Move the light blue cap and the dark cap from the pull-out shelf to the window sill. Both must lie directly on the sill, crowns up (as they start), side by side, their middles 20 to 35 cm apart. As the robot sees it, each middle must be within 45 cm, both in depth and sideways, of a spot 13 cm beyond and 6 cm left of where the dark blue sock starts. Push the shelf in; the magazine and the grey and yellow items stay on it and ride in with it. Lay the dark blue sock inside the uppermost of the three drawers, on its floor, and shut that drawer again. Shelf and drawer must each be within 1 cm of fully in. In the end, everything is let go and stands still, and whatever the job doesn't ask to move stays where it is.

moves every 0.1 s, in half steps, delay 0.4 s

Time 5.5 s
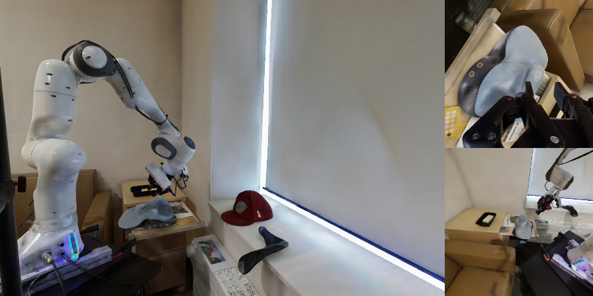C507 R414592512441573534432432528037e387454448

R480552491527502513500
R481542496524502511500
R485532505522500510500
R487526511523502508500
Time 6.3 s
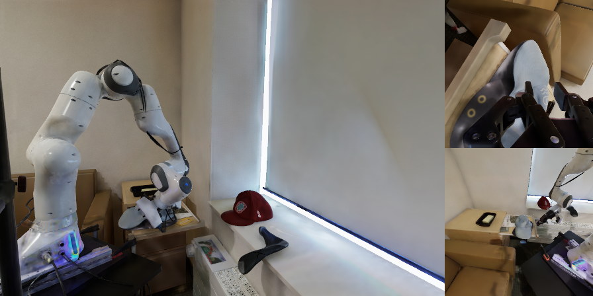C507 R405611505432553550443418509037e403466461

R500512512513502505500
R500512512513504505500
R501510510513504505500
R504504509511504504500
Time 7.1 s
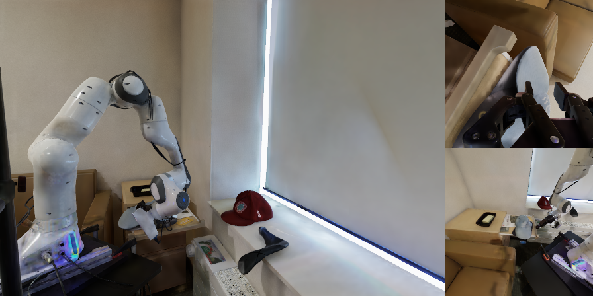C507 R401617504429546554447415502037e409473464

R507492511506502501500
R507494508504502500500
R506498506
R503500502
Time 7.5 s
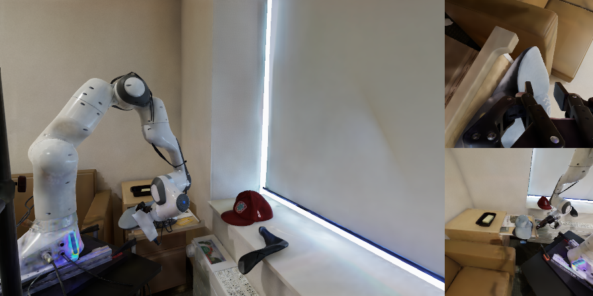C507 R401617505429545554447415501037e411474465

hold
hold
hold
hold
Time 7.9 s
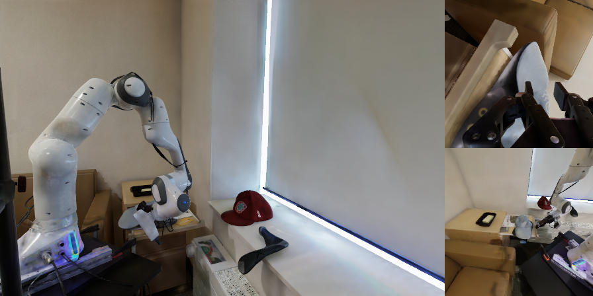C507 R403617506430544556447415500037e411474464

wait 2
R501518510506504506500
R504536521510506510500
R507552525513508514500
R509564521512506516500
R505558515507504511500
R501548510505502507500
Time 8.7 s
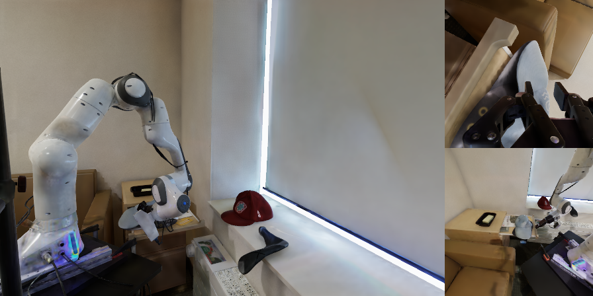C507 R403618508430540559449414499037e414478465

R492528514
R485512519
R480500523
R477498524
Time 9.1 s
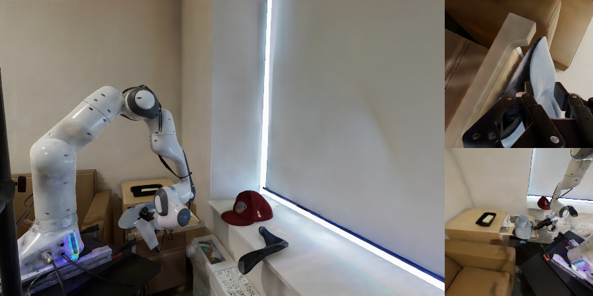C507 R403626510429534562454411497037e419486468

R477498519
R478500515
R479502509495498497500
R480504507495498497500
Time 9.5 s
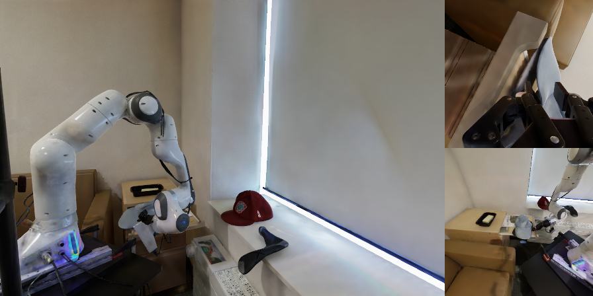C507 R400626514429532563456411495037e421488469

R478506506493498496500
R476506505493498496500
R478506501493498496500
R483506497491498495500
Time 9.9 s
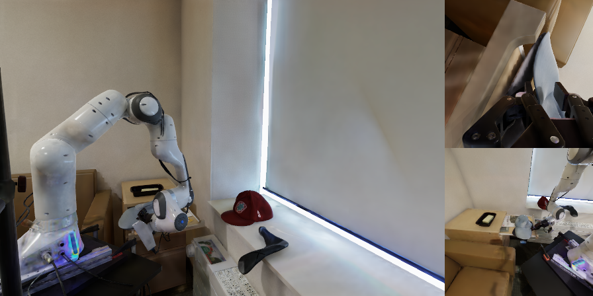C507 R398626516429530563456410494037e420488470

R488506493492498493500
R490506490492498493500
R490506490493498496500
R490504490493498496500
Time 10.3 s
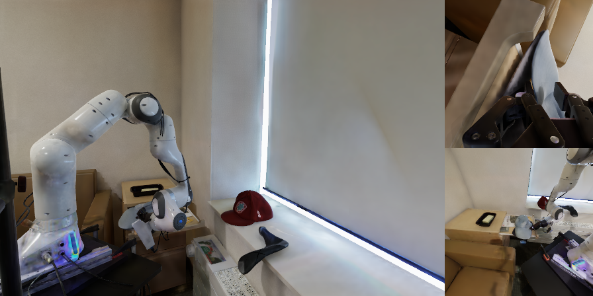C507 R397626518429530563457410494037e420488470

R491502492493498496500
R496498495
R498494499
R503494499
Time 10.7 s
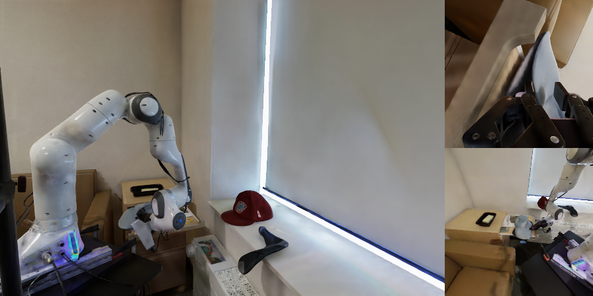C507 R396627517429531563456410495037e419488471

R504496498
R504498498
R504502498
hold
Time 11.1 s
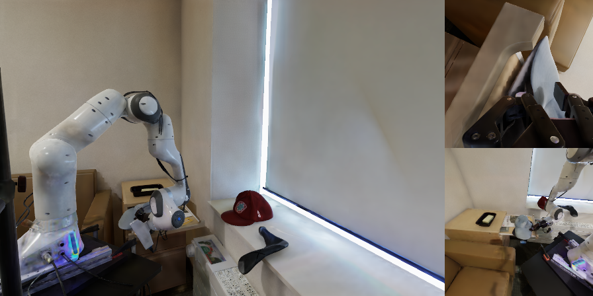C507 R395627517429534561454411496037e418487471

hold
hold
R499502502502500501463
R499502502502500501463
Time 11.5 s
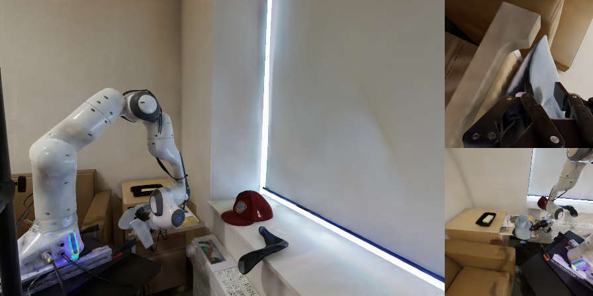C507 R396626517429534562454411497037e417486471

R499502502502500501466
R499502502502500501477
R499502502502500501486
R499502502502500501489
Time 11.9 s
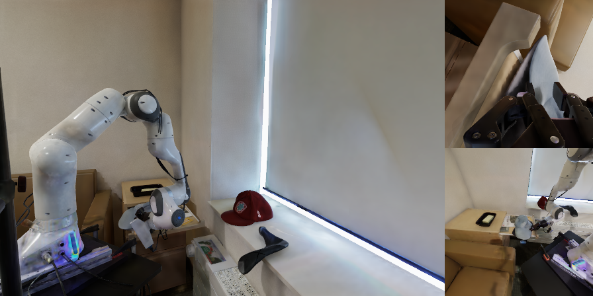C507 R396626517429534562454411497023e417486471

R500502500502500501491
R500502500502500501492
R500502500502500501492
hold
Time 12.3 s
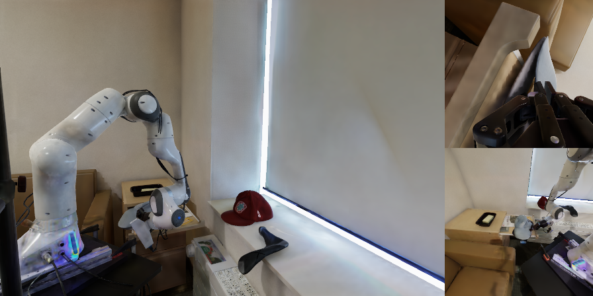C507 R395626517429534562454411497009e417486471

hold
R502504501
R504504500
R500486504501496498492
R492468509501492498492
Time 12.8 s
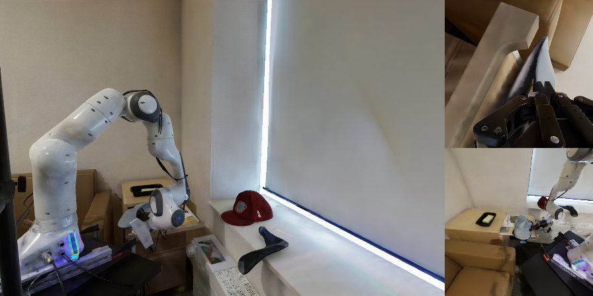C507 R395626517429533562455411496009e417487471

R488450514501486498492
R482434515498482499492
R478422515498480499492
R475416516496480500494
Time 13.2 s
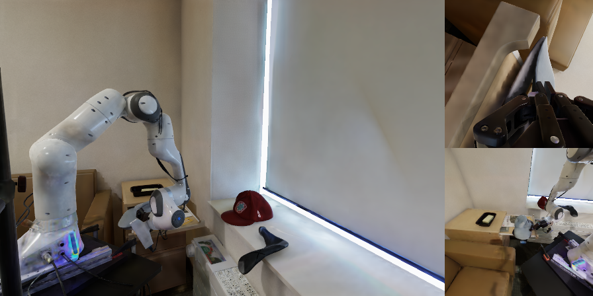C507 R395626517429533562455411495008e417486471

R470410513496480500500
R465408510496480500500
R458400508496482500500
R457392507496482500500
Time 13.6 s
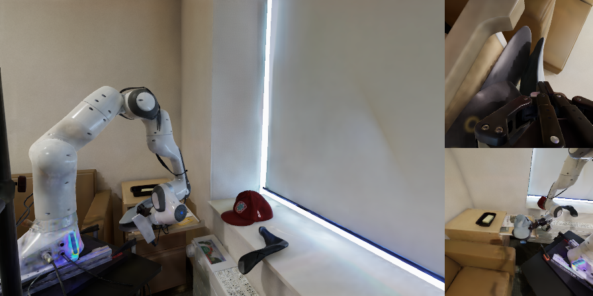C507 R394619521425532557455411491003e414482470

R459380504496484500499
R463368500498486499499
R470352492498490499499
R476340486498492499499
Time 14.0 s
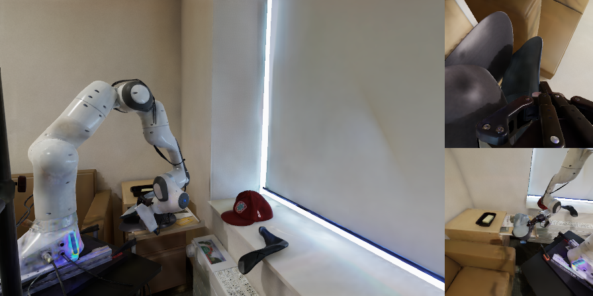C507 R391609525421533551456411488001e408475468

R479332481497494498499
R481328477
R481370473
R481416473
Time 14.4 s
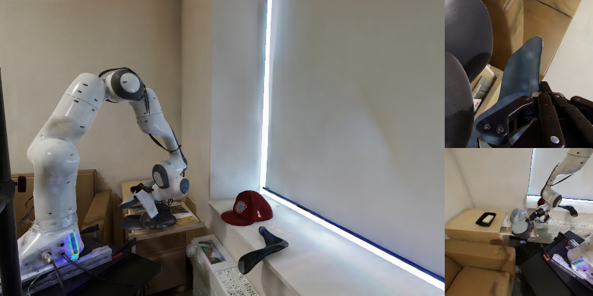C507 R389593528418532548457411486002e400465461

R479456472
R479480472
R482488476
R487488479
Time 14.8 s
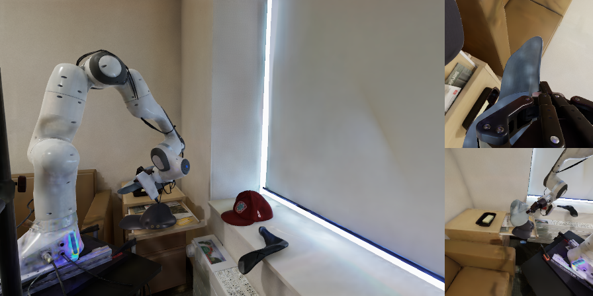C507 R389574528419534547455412486001e391456451

R490484485
R494484490
R496486495
R497492498
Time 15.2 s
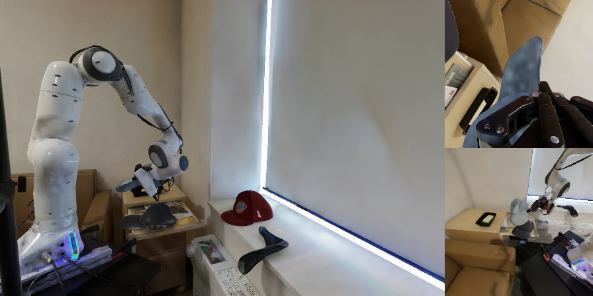C507 R387573526418534546456411486001e388454448

hold
hold
R499506502
R501506503
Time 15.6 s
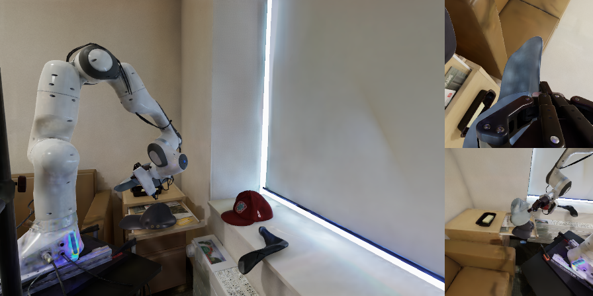C507 R386571525418534546456411486001e387453447

R502506504
R502504504
R502504504
R502504504
R503504502
R503504502
R502504504
R502502504
R502502504
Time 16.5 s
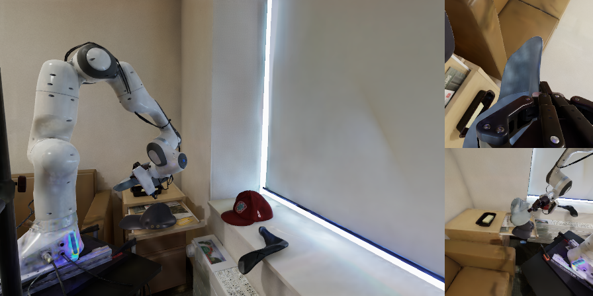C507 R386571524418534546456411487001e387453446

R504500505
R502500504
hold
hold
hold
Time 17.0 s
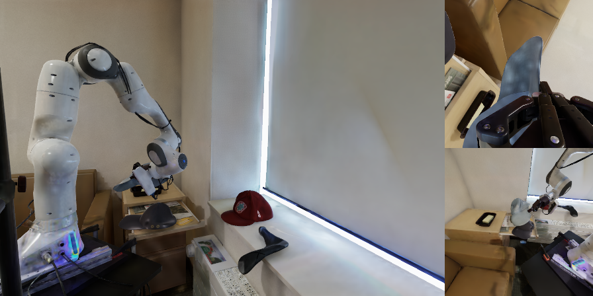C507 R386572524418534546456411487001e387453447

hold
R529496494500508500499
R556490486500516500499
R584486479500524500499
R574486480500522500499
R577484475500522500499
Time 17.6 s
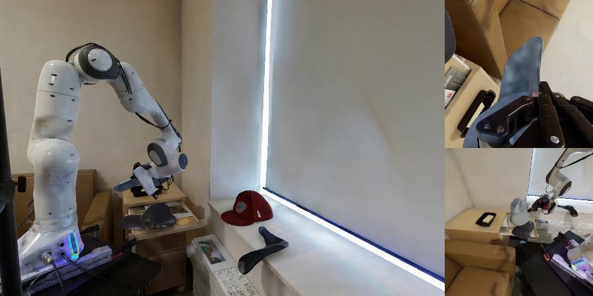C507 R387572525418534546456411487001e388453446

R578482473502520501499
R584480470502522501499
R568480474501518503499
R570480471501518503499
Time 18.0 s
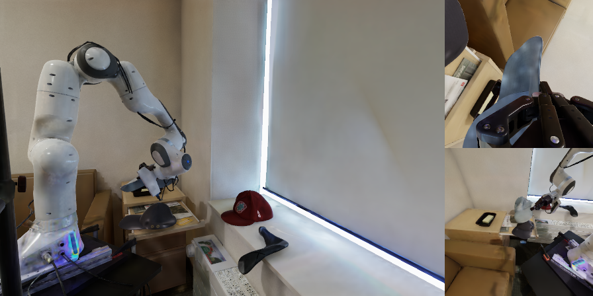C507 R398571522423535554454412491001e389453445

R572482467499518502499
R582484466499520502499
R565486470498516503499
R567486467500516504499
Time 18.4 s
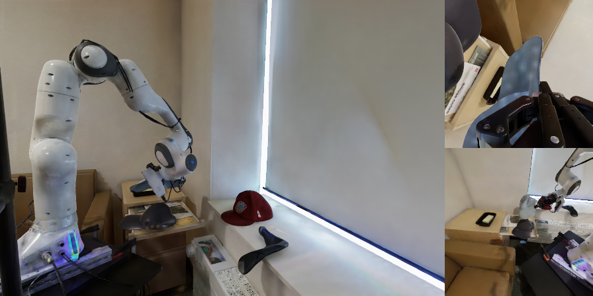C507 R409570519430535562452412496001e391453442

R573488465500518504499
R582490462500520504499
R566490469500516504499
R571490469500518504499
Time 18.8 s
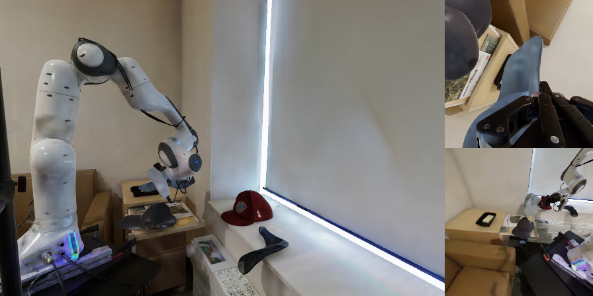C507 R421569515437536568451413500001e392453440

R575490469500520504499
R583488467500524504499
R569488472500522504499
R573486473501524505499
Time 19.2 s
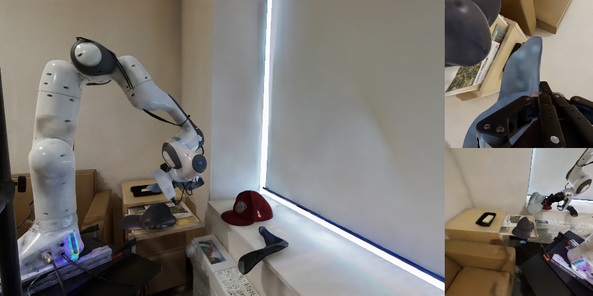C507 R433569510444537574451413506001e395454439

R578486476501528505499
R589484473501530505499
R575488478502526504499
R578488476501528503499
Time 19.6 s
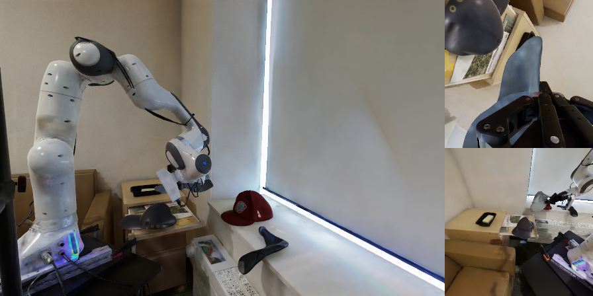C507 R442568505451538578451414511001e396454438

R584488474501530503499
R593488470501534503499
R577492475499528502499
R580494472499530502499
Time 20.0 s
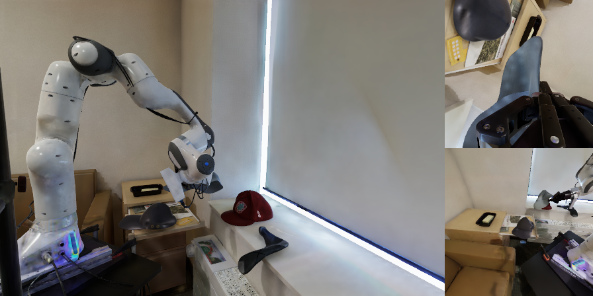C507 R453567501460537584453413517001e398454436

R586494471498532503499
R597492468498536503499
R578494473499530502499
R580494469499530502499
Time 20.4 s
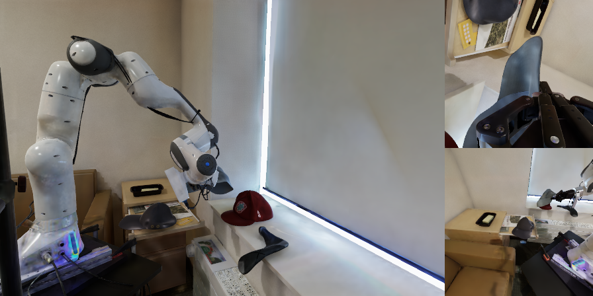C507 R464565497471537588456413522001e399455435

R585496468501530503499
R597496463501534503499
R580498469501528503499
R582500466499528502499
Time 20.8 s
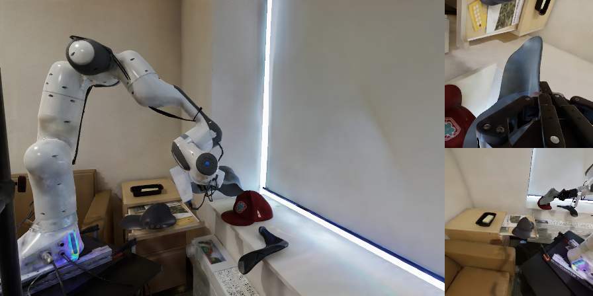C507 R475564493483538591459413529001e400455434

R585502464498528503499
R596502461500530504499
R579502467501524503499
R583504464501524503499
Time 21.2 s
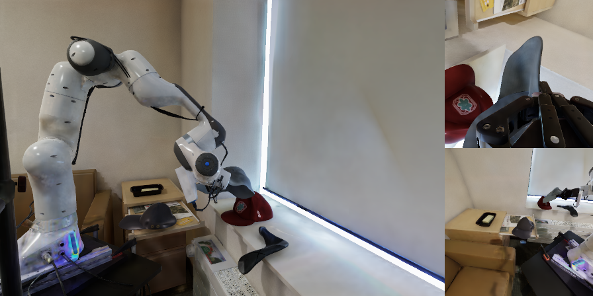C507 R486563489495538592463413533001e402456434

R587508460501526503499
R599508455501528503499
R581508463501522503499
R582510462501522503499
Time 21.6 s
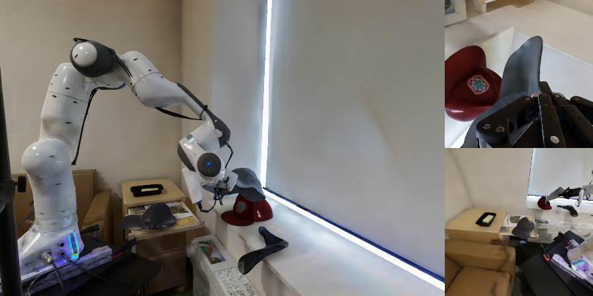C507 R496563485504538592467413537001e405458434

R587512460501522503499
R597512454501524503499
R582510462501520503499
R584512458501520503499
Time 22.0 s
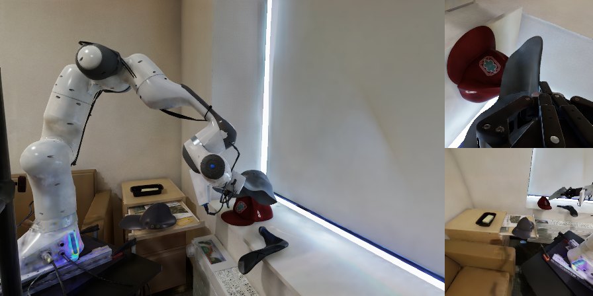C507 R507563480513538592470413540001e409460434

R589514457502522504499
R598516453502522504499
R581514459502518504499
R585516456501518503499
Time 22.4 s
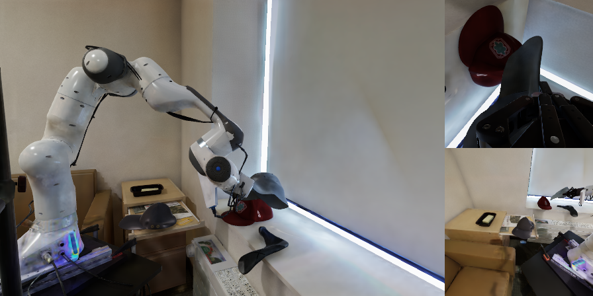C507 R518564475520538590474413543001e413464434

R589518457502520504499
R599518451502522504499
R583516460502518504499
R585518456502518504499
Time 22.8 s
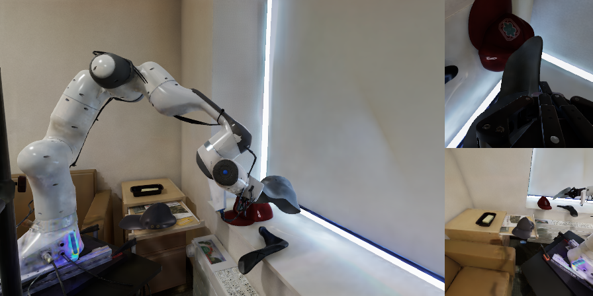C507 R528566470527538589477413544001e419468434

R590520455502518504499
R600520449502520504499
R584518458503518502499
R588520456503518502499
